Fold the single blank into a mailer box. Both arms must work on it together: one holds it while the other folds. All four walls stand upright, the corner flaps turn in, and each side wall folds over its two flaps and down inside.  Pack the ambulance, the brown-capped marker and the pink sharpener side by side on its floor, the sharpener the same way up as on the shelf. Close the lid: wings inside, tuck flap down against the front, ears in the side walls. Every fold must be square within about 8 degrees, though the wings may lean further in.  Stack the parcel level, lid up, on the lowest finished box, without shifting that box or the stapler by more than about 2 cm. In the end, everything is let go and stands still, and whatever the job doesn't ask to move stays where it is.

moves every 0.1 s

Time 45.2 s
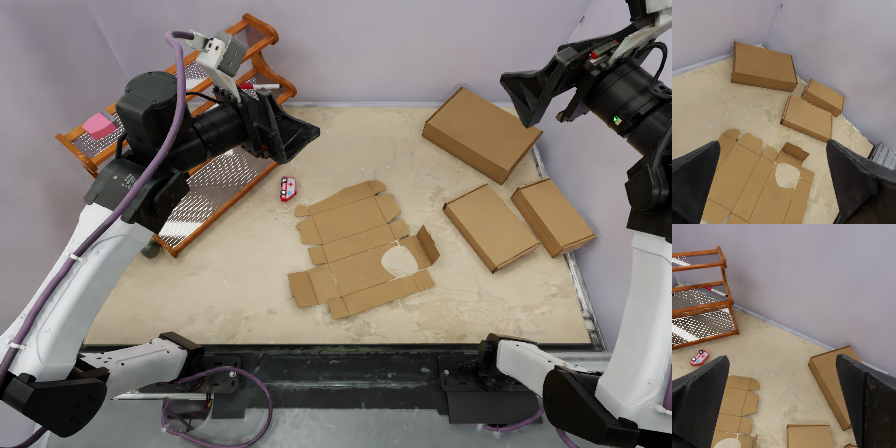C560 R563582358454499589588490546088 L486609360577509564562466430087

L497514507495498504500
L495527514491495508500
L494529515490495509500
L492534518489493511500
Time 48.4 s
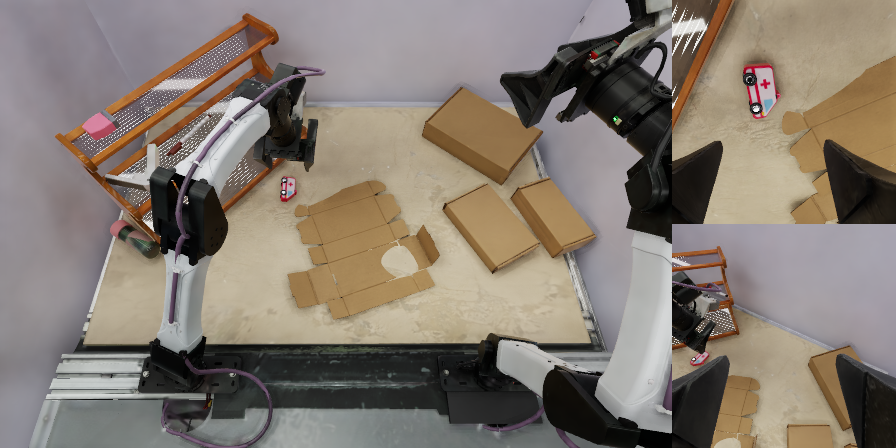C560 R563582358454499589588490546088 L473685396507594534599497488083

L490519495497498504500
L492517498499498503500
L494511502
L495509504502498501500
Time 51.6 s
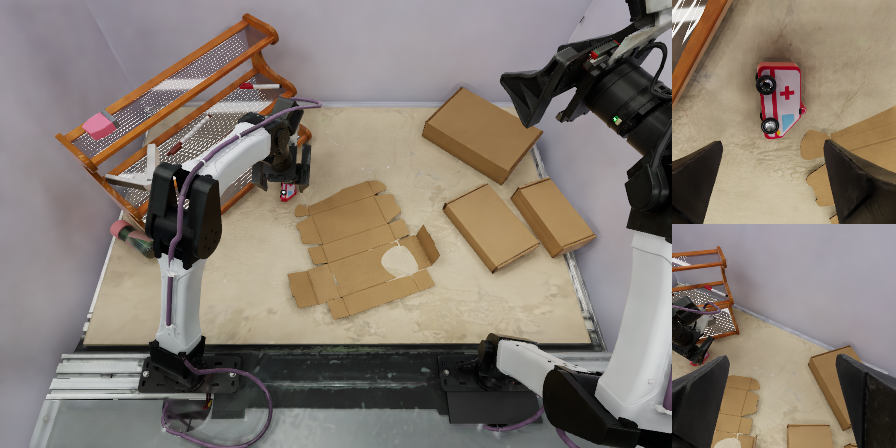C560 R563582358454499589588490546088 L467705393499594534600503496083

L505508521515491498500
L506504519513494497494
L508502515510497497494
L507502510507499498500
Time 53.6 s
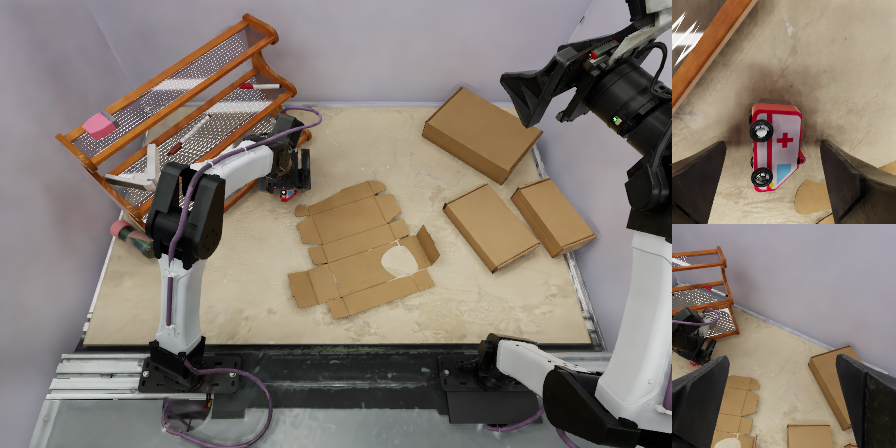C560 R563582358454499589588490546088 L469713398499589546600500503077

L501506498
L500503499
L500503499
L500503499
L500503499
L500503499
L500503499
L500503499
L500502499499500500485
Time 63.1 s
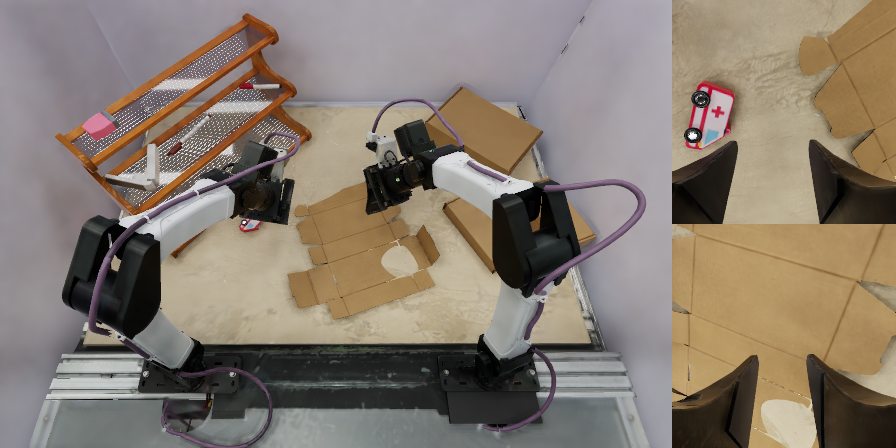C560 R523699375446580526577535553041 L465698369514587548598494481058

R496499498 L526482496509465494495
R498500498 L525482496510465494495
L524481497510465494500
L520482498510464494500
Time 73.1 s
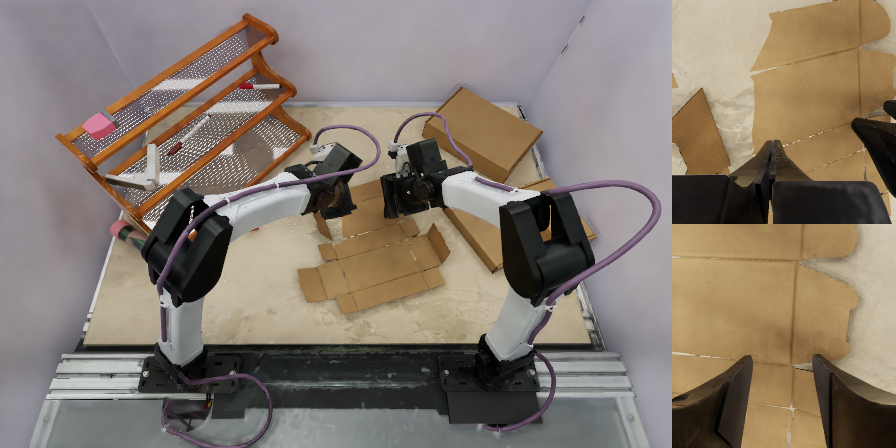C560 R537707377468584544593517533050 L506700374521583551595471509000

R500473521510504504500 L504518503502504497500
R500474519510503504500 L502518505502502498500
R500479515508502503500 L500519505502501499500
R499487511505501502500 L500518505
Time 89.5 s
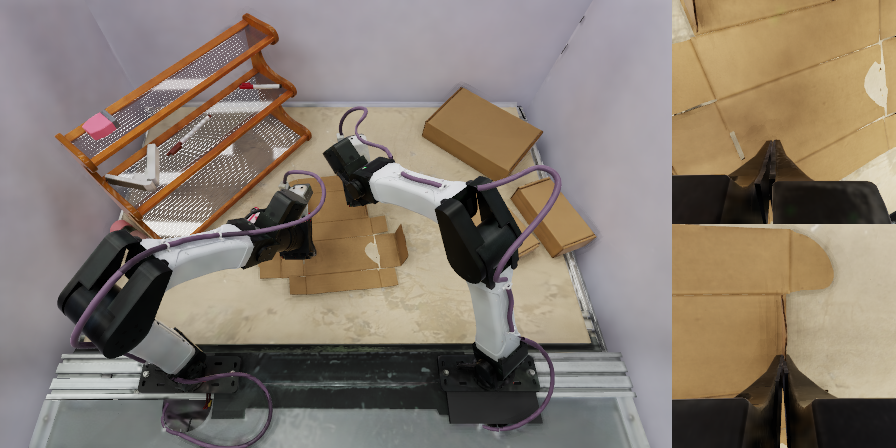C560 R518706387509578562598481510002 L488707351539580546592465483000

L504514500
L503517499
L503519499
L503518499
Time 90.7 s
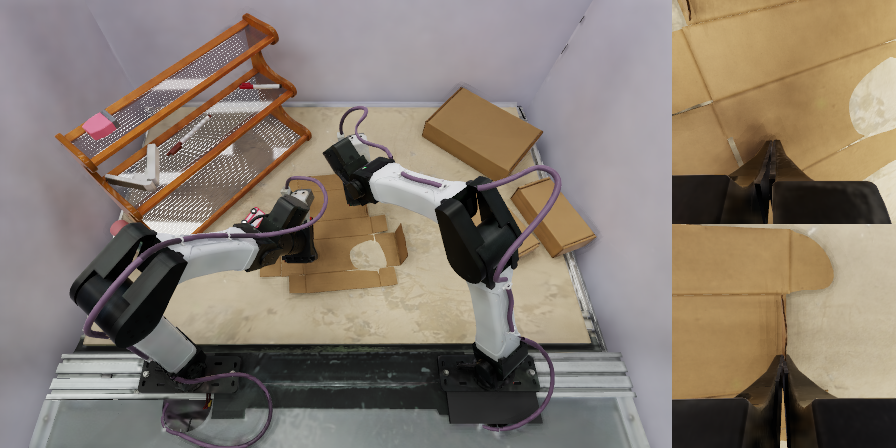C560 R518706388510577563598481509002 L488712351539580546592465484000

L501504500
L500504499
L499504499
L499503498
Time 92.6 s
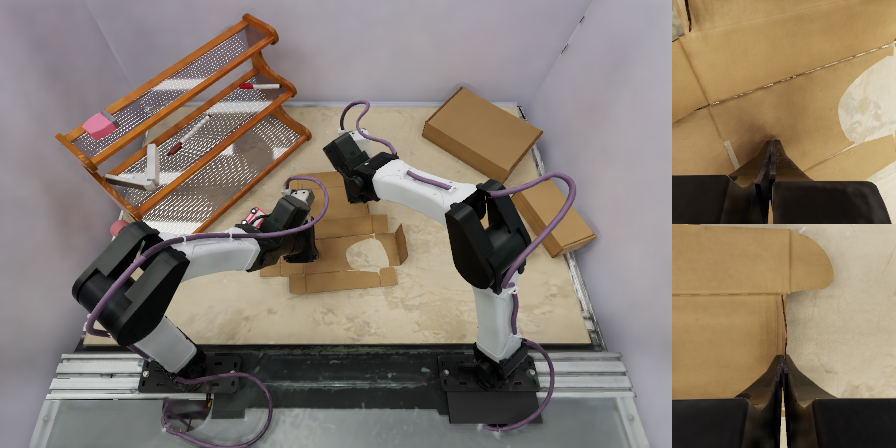C560 R518699385510577563598481509002 L489713351539579546592464485000

R503474478502500500500 L498503498
R503479479 L498503498
R503483483 L498503498
R503486485 L498503498
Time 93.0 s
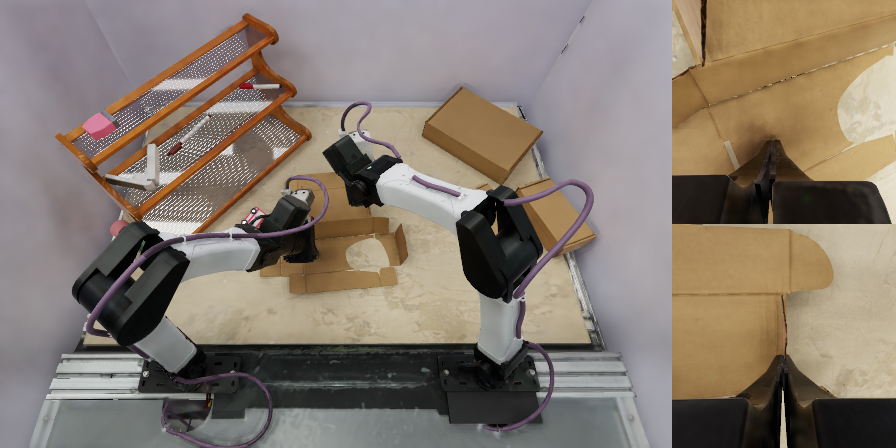C560 R519696382510576564598481508002 L489713351539579546592464485000

R503487485 L498503498
R503488483 L498503498
R503488481 L498503498
R502489483 L498503498
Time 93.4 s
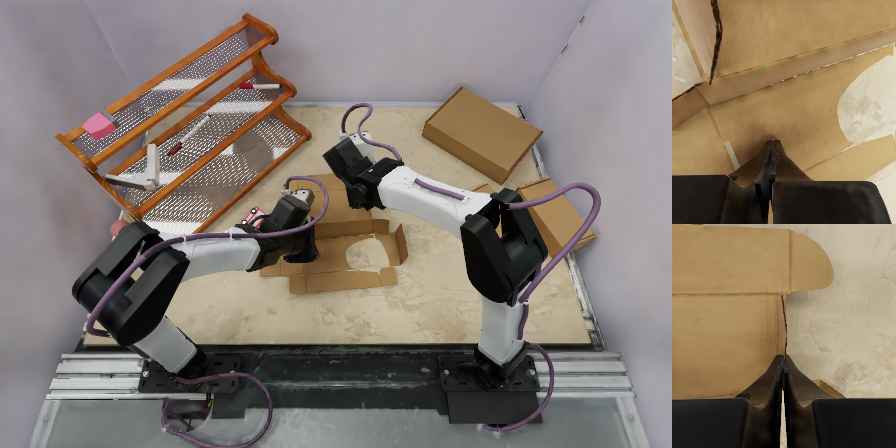C560 R519695380510575565598481508002 L489713351539579546592464485000

R502490486 L498503498
R502491489 L498503498
R502491489 L498503498
R502491489 L498503498
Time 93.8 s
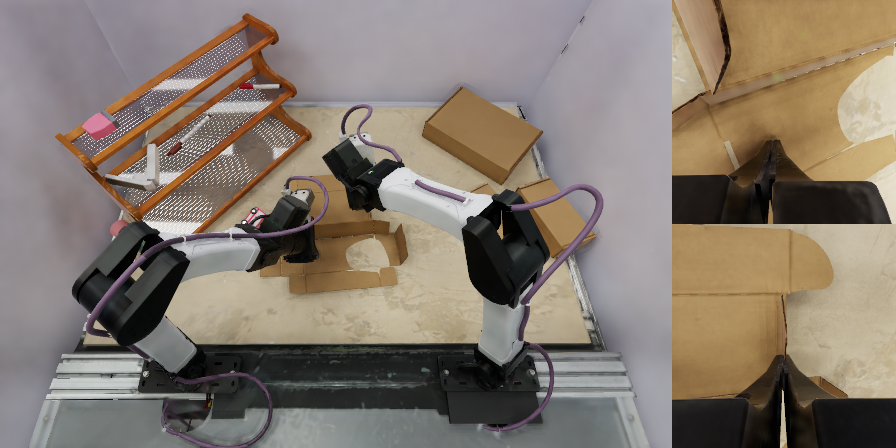C560 R519694378510576565598480508002 L489713351539579546592464485000

R502492491 L498503498
R502493494 L498503498
R501493499 L498503498
R500495501 L498503498
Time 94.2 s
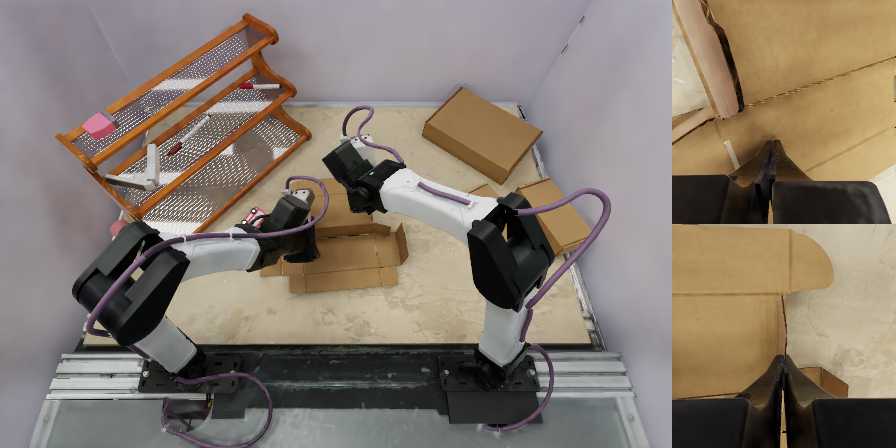C560 R520693376510576564598480508002 L489712351540579547592463484000

R500497502 L497504497
R500498502 L497504497
R500499502 L497504497
R500499502 L497504497
R499499502 L497504497
R499499502 L497504497
R499499502 L497504497
R499499502 L497504497
R499499502 L497504497
R499499502 L497504497
R499499502 L497504497
R499499502 L497504497
R499499502 L497504497
R499499502 L497504497
R499499502 L497504497
R498499501 L497504497
R499499501 L497504497
R499499501501500500528 L497504497
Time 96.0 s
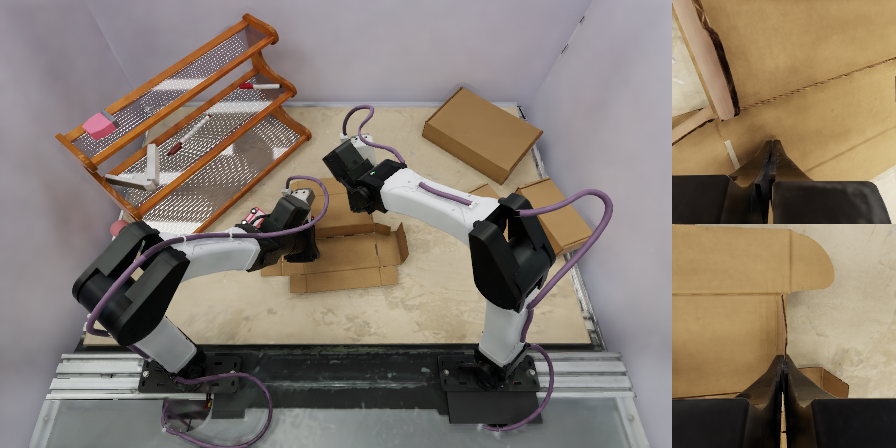C560 R519692376510576564598480508003 L489712351540579547592463484000

R499499501501500500528 L497504497
R499499501501500500523 L497504497
L497503497
L497503497
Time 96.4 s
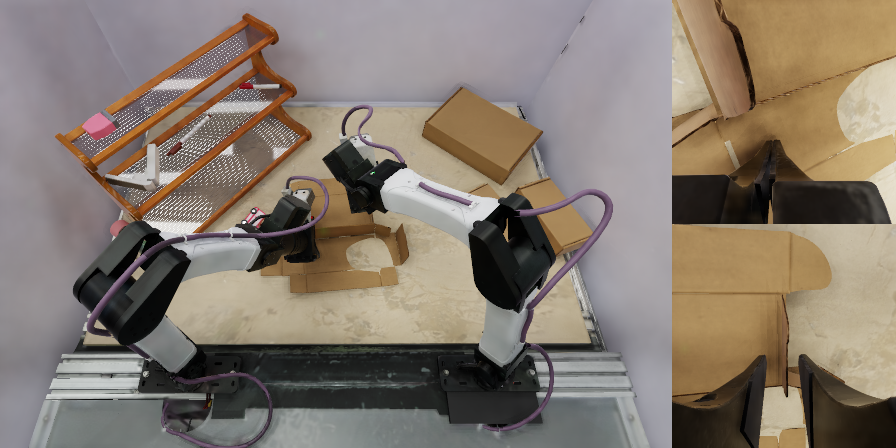C560 R520692376510576564597480510028 L489713351539579547592463485000

L497503497
L497503497
L497503497
L497503497
R499489491500501500505 L497503497
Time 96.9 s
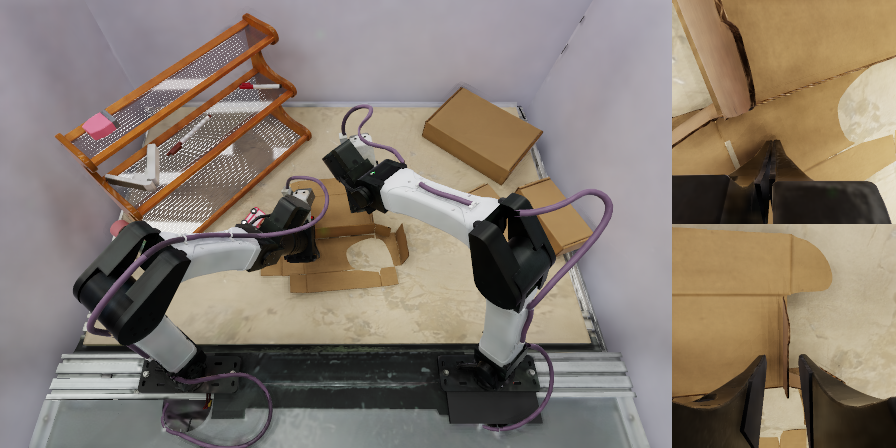C560 R519692376509576564598480509029 L489713351539579547592463485000

R498479482500501500505 L497503497
R499476475500497501509 L497503497
R503477471500494500505 L497503497
R509489472498487499507 L497503497
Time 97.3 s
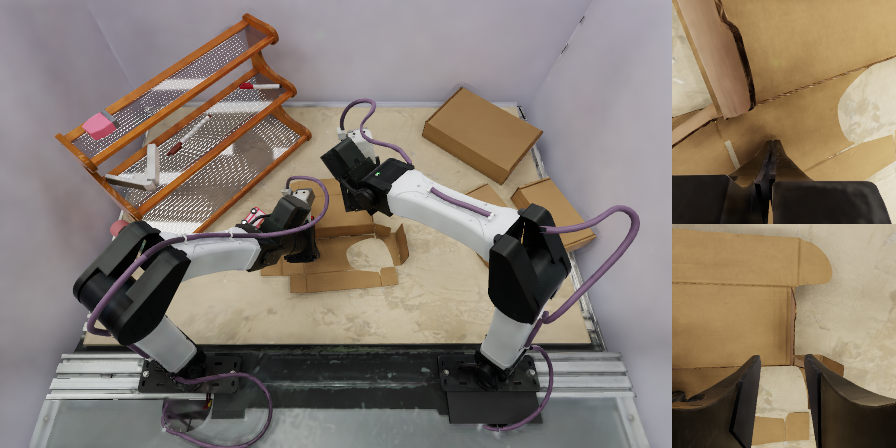C560 R516683373504574568598484511037 L489713351539579547592463485000

R514507472496481497500 L497503497
R513519472494475496506 L497503497
R508521475494471497500 L497503497
R504517479496469499506 L497503497
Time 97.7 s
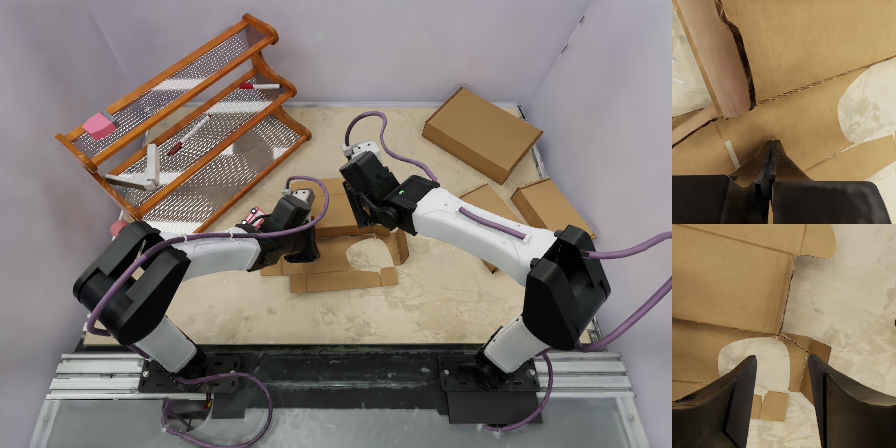C560 R521682364493575566594483529044 L489713351539579547592463485000

R503514481497469501500 L497503497
R503514481497468501506 L497503497
R501514480497467501500 L497503497
R501515479497467501506 L497503497
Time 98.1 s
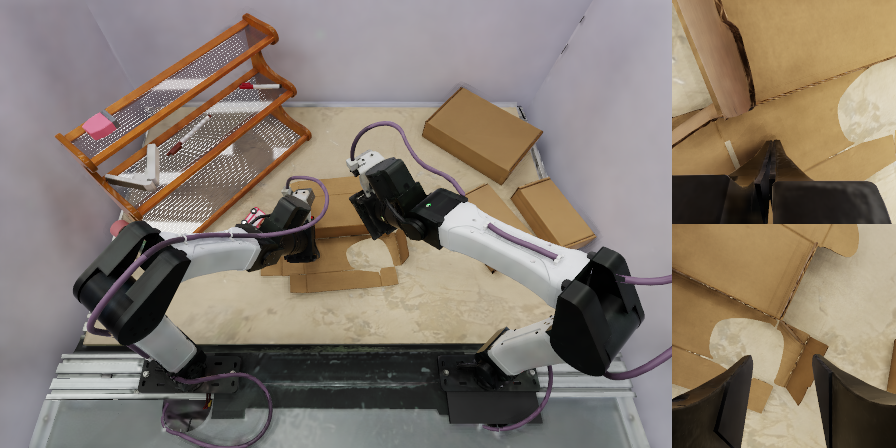C560 R524683359473574561582485555051 L489713351539579547592463485000

R501516477497467501500 L497503497
R500517476497466502506 L497503497
R499517476496466502500 L497503497
R496518477496466502506 L497503497
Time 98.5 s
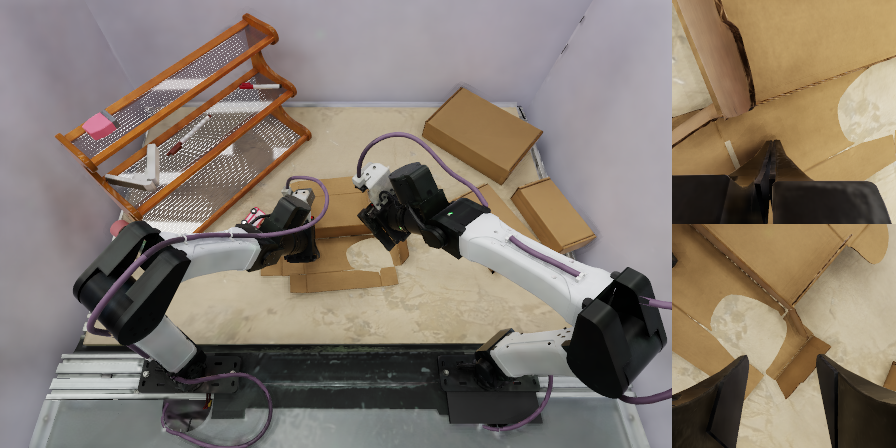C560 R526683354457574552566486574057 L489713351539579547592463485000

R494518476496466502500 L497503497
R488523470497465502500 L497503497
R483527465499465502500 L497503497
R474532462500466502500 L497503497
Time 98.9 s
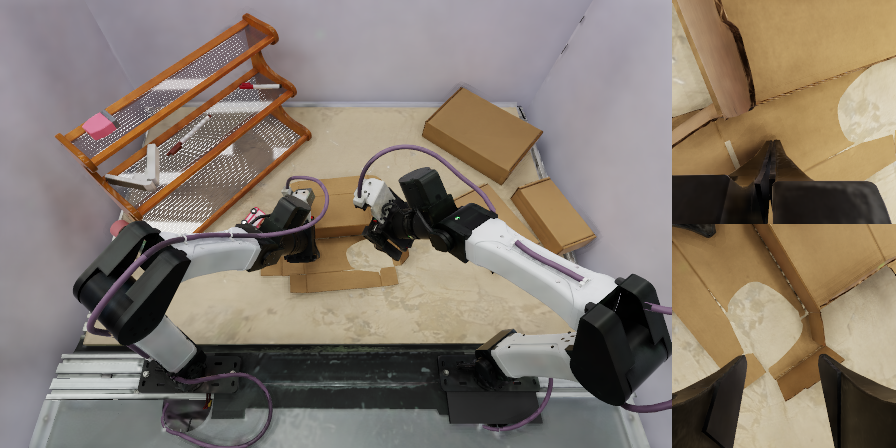C560 R524687348444573538543486589060 L489713351539579547592463485000

R466533463502466502500 L497503497
R462531466502468502500 L497503497
R465530471502471502500 L497503497
R472530476500476502500 L497503497
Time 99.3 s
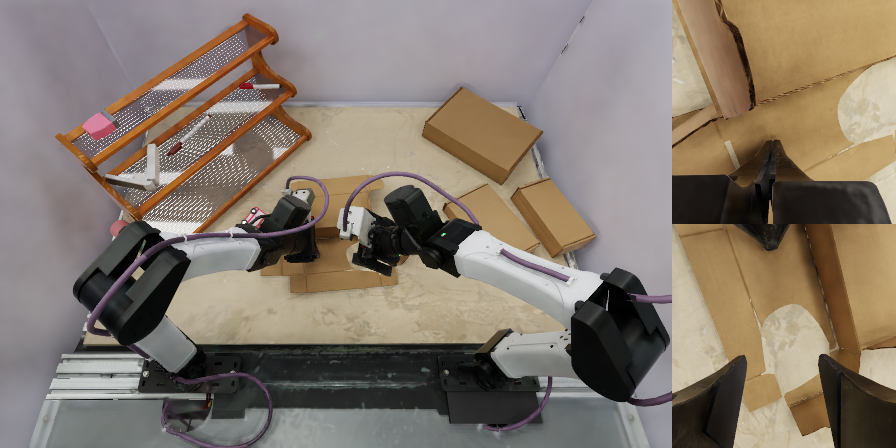C560 R514692341434571526519481596060 L489713351539579547592463485000

R483527481499483501500 L497503497
R486525482498485501500 L497503497
R487523482497486500500 L497503497
R487525481496486500500 L497503497
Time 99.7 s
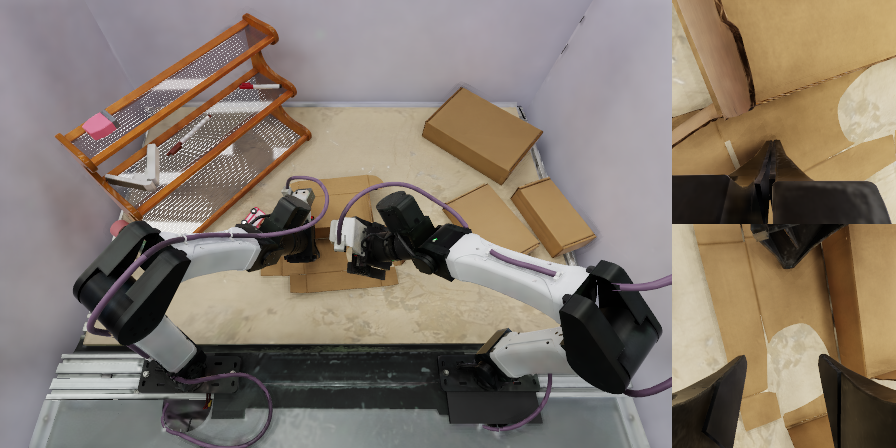C560 R510694339431569522508478597060 L489713351539579547592463485000

R489526480496487499500 L497503497
R491524481496488499500 L497503497
R493524481496489499500 L497503497
R493525481495489499500 L497503497
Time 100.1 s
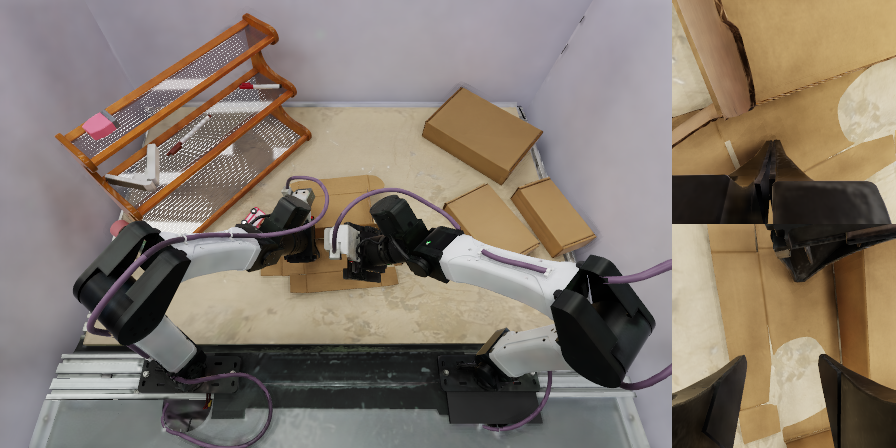C560 R507695338429568518502476597060 L489713351539579547592463485000

R494526480495489499500 L497503497
R496525481494491498500 L497503497
R498523482494492498500 L497503497
R499521484493494498500 L497503497
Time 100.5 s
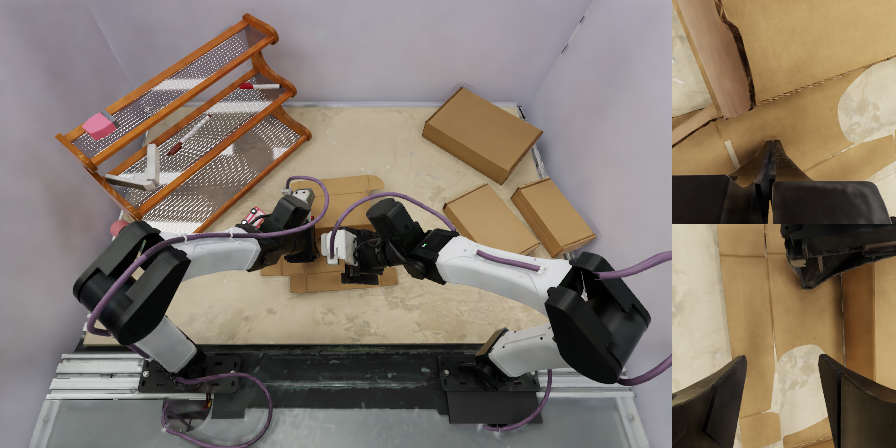C560 R506696337429568516498475597060 L489713351539579547592463485000

R500520485493494498500 L497503497
R501520485493495498500 L497503497
R501519485493495499500 L497503497
R501517487494495499500 L497503497
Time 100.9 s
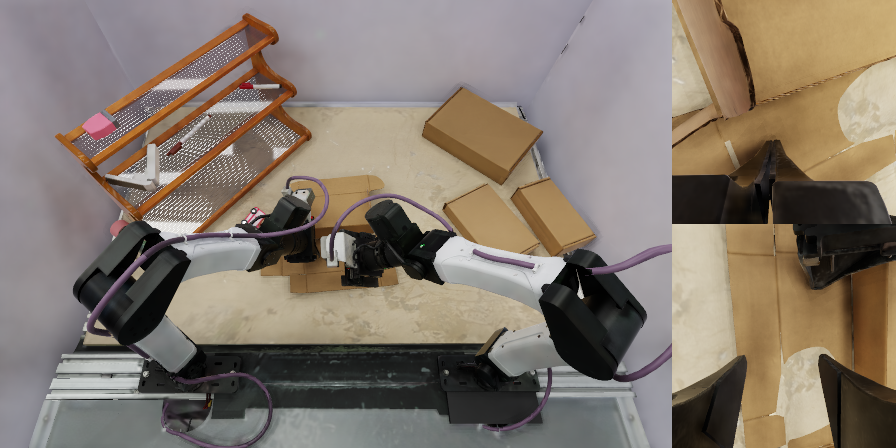C560 R506699335429569512496478597060 L489713351539579547592463485000

R501512490496496499500 L497503497
R499504495 L497503497
L497503497
L497503497
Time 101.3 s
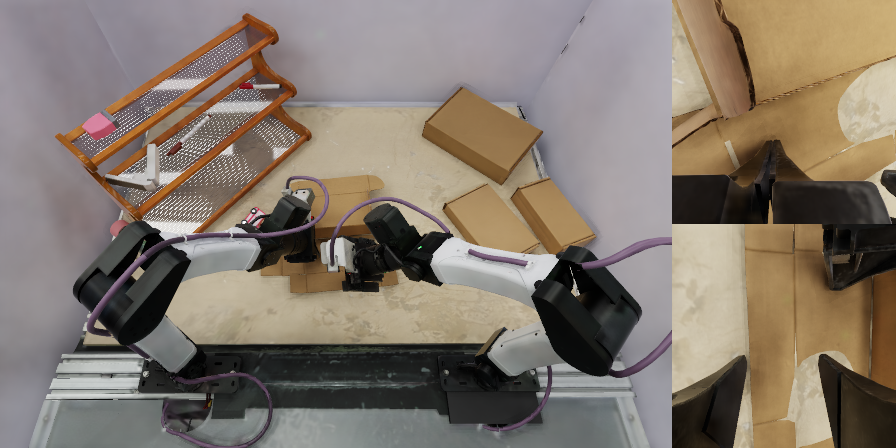C560 R506701333429570508492481598060 L489713351539579547592463485000

L497503497
L497503497
L497503497
L497503497
L497503497
L497503497
L497503497
L497503497
R501510498 L497503497
R502519494 L497503497
R502524494500499500500 L497503497
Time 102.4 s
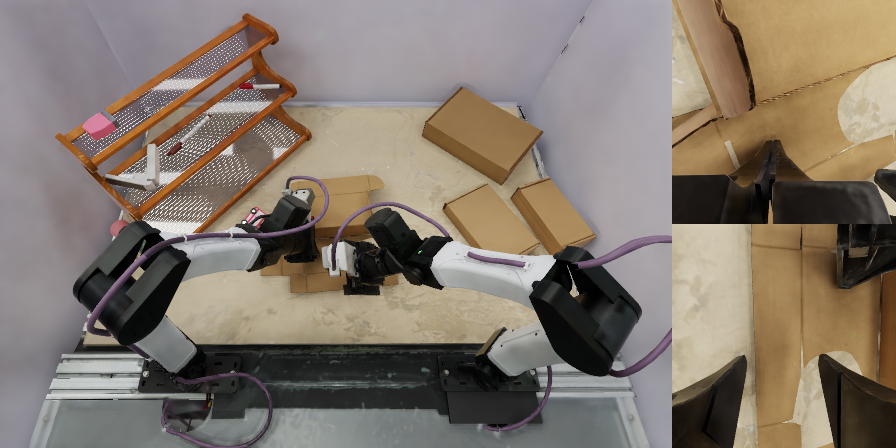C560 R506705331429570507491481598060 L489713351539579547592463485000

R500522498 L497503497
R497516504 L497503497
R496511507 L497503497
R496507509 L497503497
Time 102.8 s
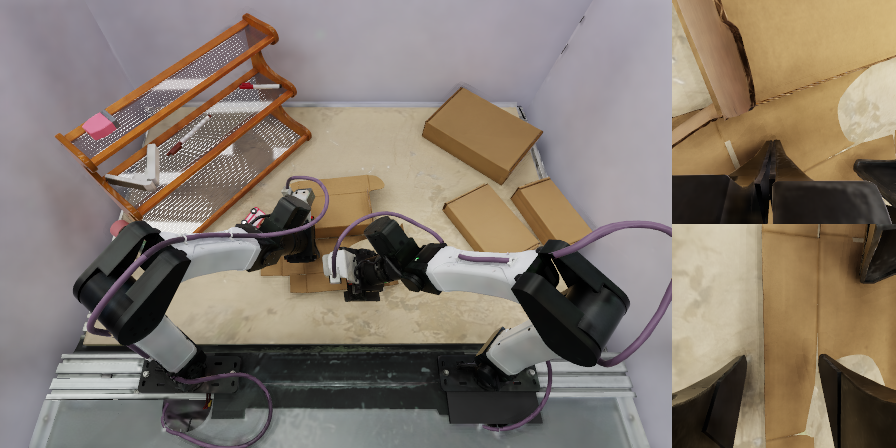C560 R506710331429570507491481598060 L489713351539579547592463485000

R497504511 L497503497
R498502512 L497503497
R497500514 L497503497
R498499516 L497503497
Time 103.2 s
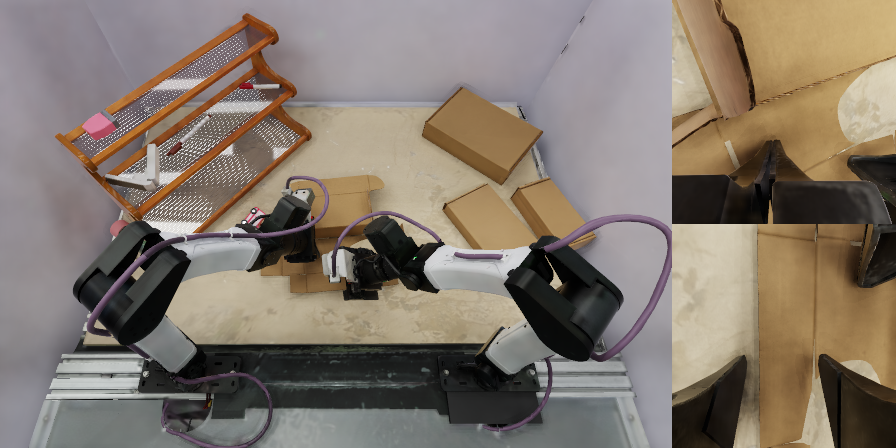C560 R506711332428569506490481598060 L489713351539579547592463485000

R498499518 L497503497
R499500514 L497503497
R499500510 L497503497
R500497507503501499500 L497503497
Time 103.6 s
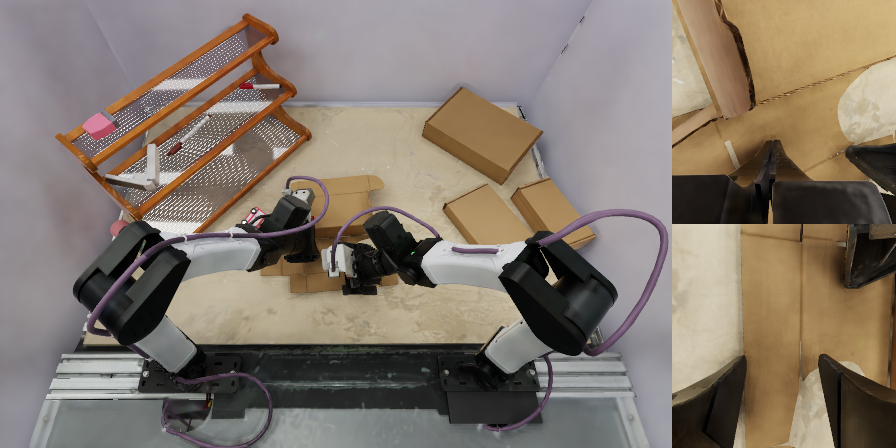C560 R505710334428569507490480598060 L489713351539579547592463485000

R500495507505501499500 L497503497
R500493507508501500500 L497503497
R501491508511501500500 L497503497
R501489508513502500500 L497503497
R501487508514502501500 L497503497
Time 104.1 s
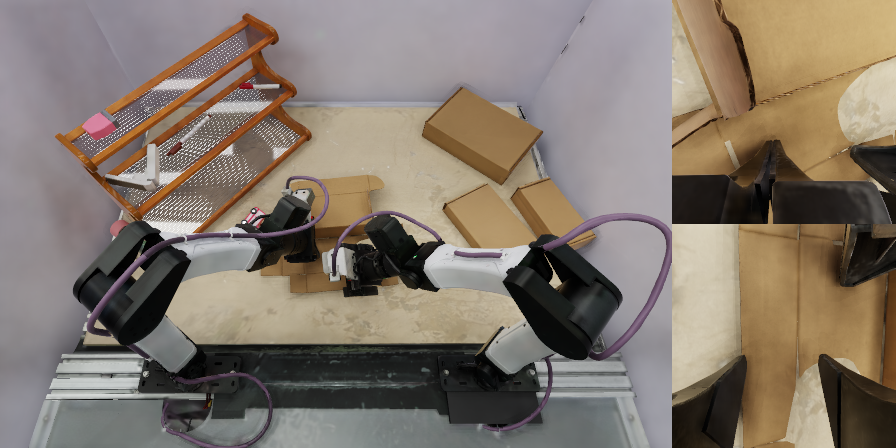C560 R506710335428569510490475596060 L489713351539579547592463485000

R499485510513502501500 L497503497
R500484512512502501500 L497503497
R499482513510502501500 L497503497
R499480515510502501500 L497503497
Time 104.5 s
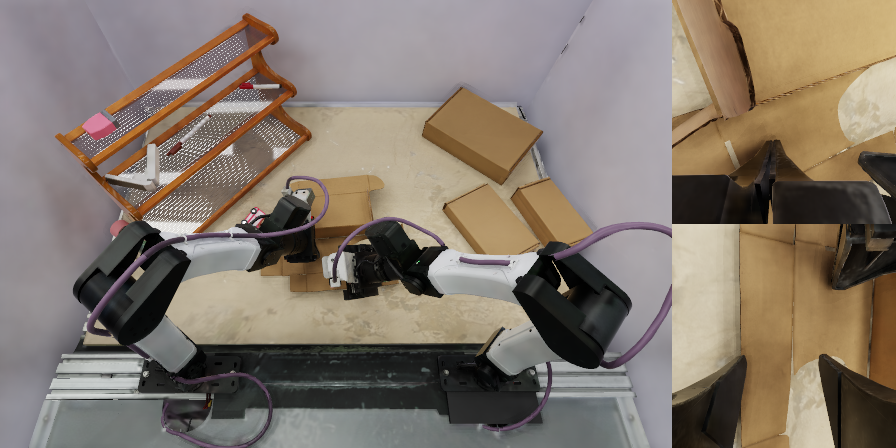C560 R506708335428567515489468594060 L489713351539579547592463485000

R499478518504503501500 L497503497
R499477521499503500500 L497503497
R498478524493503499500 L497503497
R497479527488502499500 L497503497
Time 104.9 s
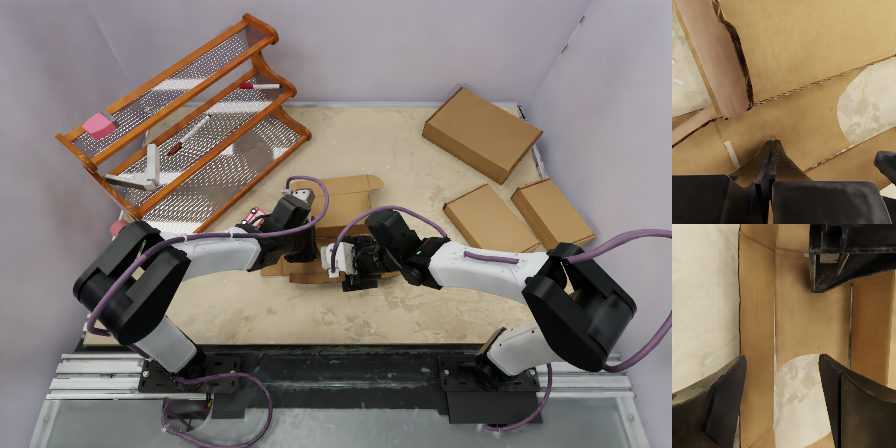C560 R505702339427567515491468594060 L489712351539579547592463485000

R499493516485501498485 L497503497
R502508500481499497485 L497503497
R504516487479498496472 L497503497
R504516485478499497482 L497503497
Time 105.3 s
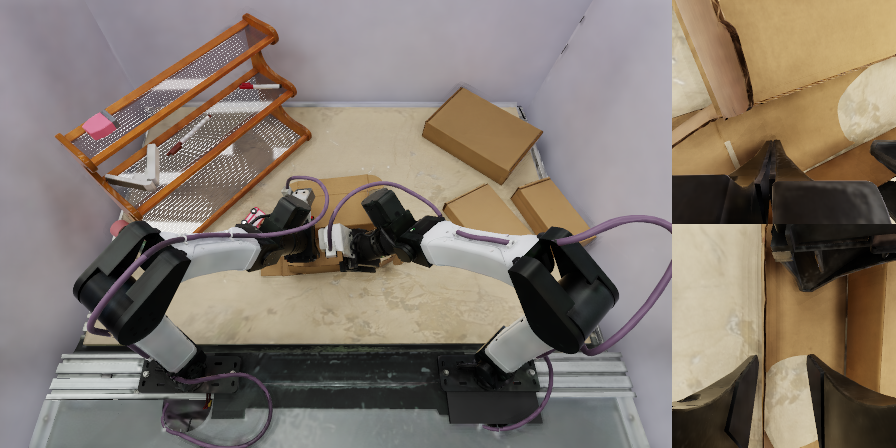C560 R505703341429570506490482598035 L489713351539579547592463485000

R501510491477500498460 L497503497
R501507494476501499471 L497503497
R500503496481501499483 L497503497
R500501498488501500500 L497503496
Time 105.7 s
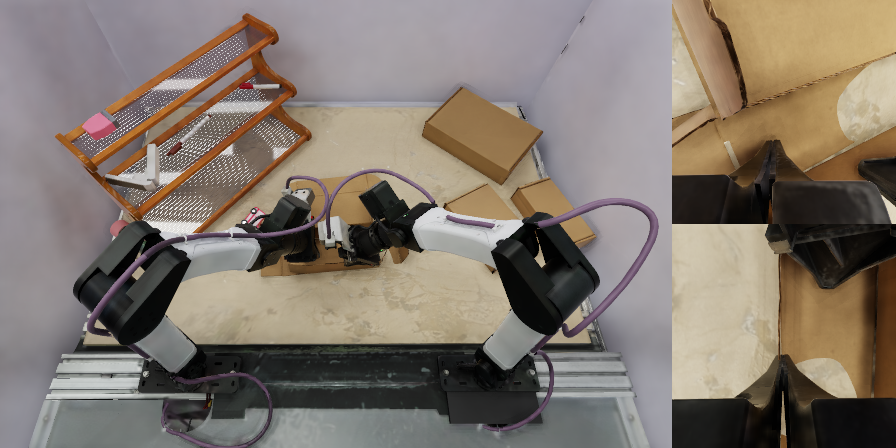C560 R505705340430571494490499599001 L489712352539579547592463485000

R500501497493501500500 L497503496
R500501497494501500500 L497503496
R500499497496501500530 L497503496
R500497497498501500530 L497503496
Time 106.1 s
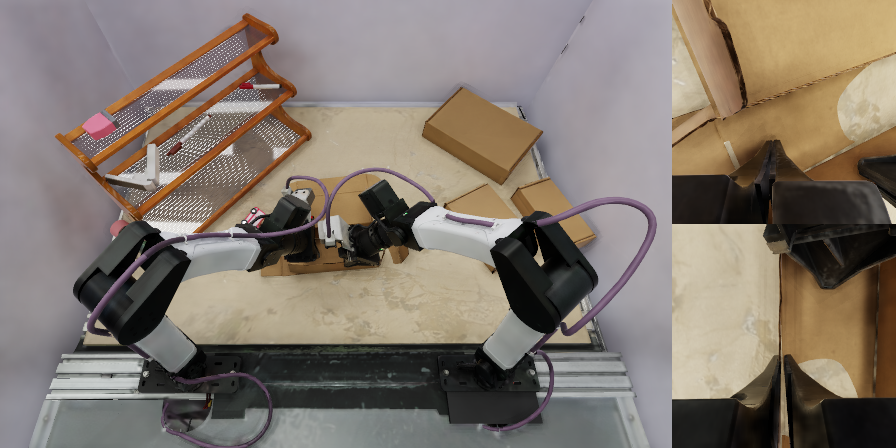C560 R505705340430571493490500599017 L489712352539579547592463485000

R500497498498501500525 L497503496
R500497498 L497503496
R501484499502501500507 L497503496
R500472499505501501507 L497503496
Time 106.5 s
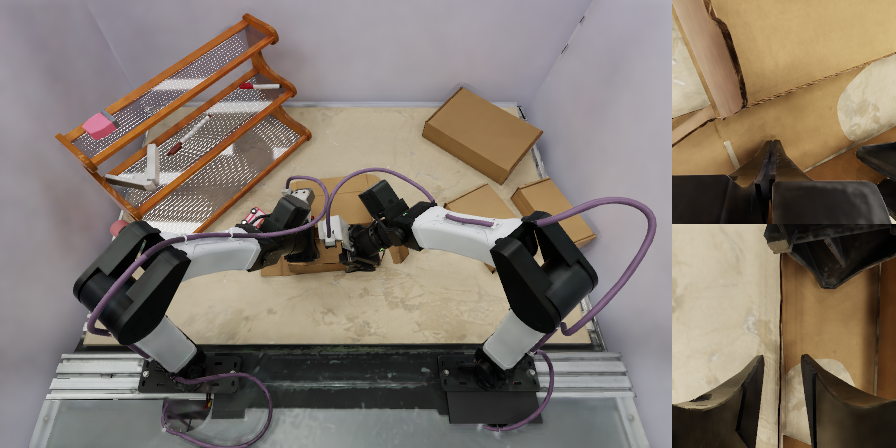C560 R505705340430571493490500599034 L489712352539579547592463485000

R503461501508501501513 L497503496
R504453505511502501509 L497503496
R519463509514502499520 L497503496
R532475513516502497515 L497503496
